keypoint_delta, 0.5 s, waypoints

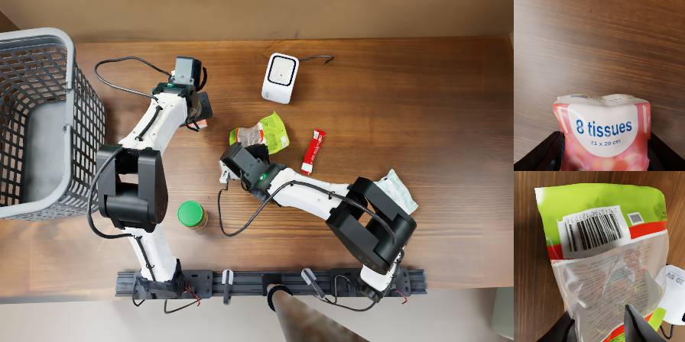R -2 839 322, -2 73 68, -21 -67 71, 31. L -179 824 434, -6 93 35, 96 -4 26, 50. Camera 893, 0 95 30, 100 0 0

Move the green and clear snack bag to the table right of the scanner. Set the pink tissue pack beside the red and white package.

R500469498488473532501503494 L500498503484499496518498506
